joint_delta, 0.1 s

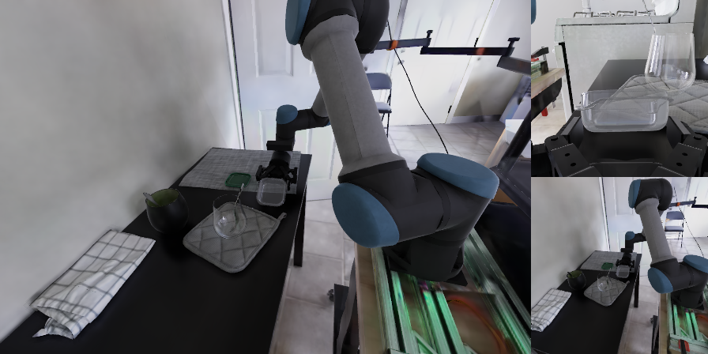R joints -238 -47 100 -65 -63 -175, 383 -145 48, -8 98 -17, 100 8 0, 75. Camera 209 417 467, 28 -79 -54, -95 -30 -6

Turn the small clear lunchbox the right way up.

R502510498487497503490
